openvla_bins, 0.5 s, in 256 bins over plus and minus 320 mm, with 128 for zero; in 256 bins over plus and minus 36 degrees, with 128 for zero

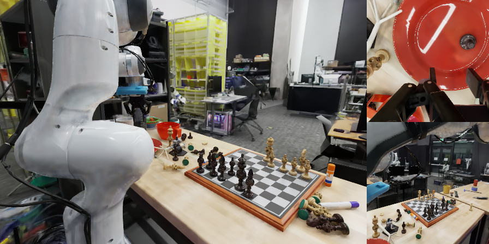R -220 -10 999, 3 96 28, -99 0 11, 46. Camera 398, 0 -97 -25

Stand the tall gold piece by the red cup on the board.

135 116 126 128 108 123 134
